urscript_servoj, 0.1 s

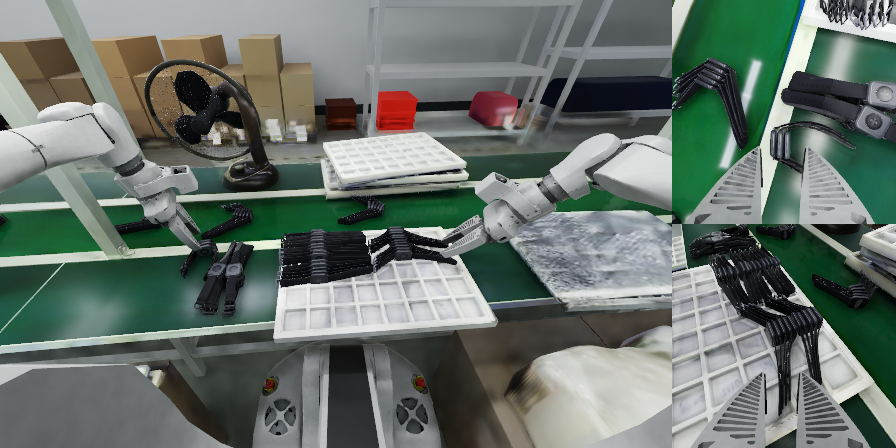R joints -53 -68 -32 -93 24 -29 69, 288 -265 79, 21 57 -80, 94 -35 0, 42. L joints 19 64 66 -74 -4 27 -75, 343 417 70, 17 -17 -97, -92 -37 -10, 55. Base. Camera -234 25 555, 79 0 -61, -1 -100 -1
servoj([-0.9173, -1.1917, -0.5607, -1.6227, 0.4107, -0.4985, 1.2063]) # right
rq_move(166) # right
servoj([0.3368, 1.1120, 1.1479, -1.2947, -0.0762, 0.4798, -1.3175]) # left
rq_move(137) # left
set_base([0.000, 0.000, 0.0000])

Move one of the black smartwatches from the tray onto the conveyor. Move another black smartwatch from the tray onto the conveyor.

servoj([-0.9104, -1.1663, -0.5807, -1.6044, 0.3988, -0.4947, 1.1950]) # right
rq_move(167) # right
servoj([0.3443, 1.0903, 1.1509, -1.2472, -0.0827, 0.4618, -1.3007]) # left
rq_move(138) # left
set_base([0.000, 0.000, 0.0004])
